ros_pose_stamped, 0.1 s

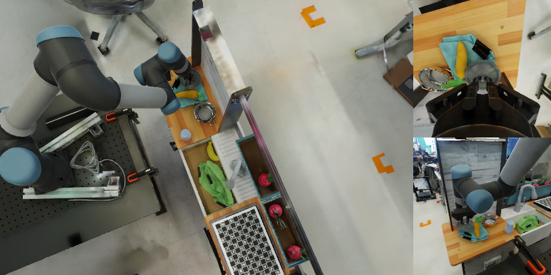R 644 235 73, 23 -4 -97, 14 99 -1, 16. Camera 533 -297 1481, 6 17 -98, 94 -33 0
pose: {position: {x: 0.6443, y: 0.2348, z: 0.0725}, orientation: {x: 0.070, y: 0.990, z: -0.012, w: 0.118}}
gripper: {position: 0.0165}

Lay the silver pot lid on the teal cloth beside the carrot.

pose: {position: {x: 0.6448, y: 0.2359, z: 0.0635}, orientation: {x: 0.069, y: 0.990, z: -0.013, w: 0.120}}
gripper: {position: 0.0005}
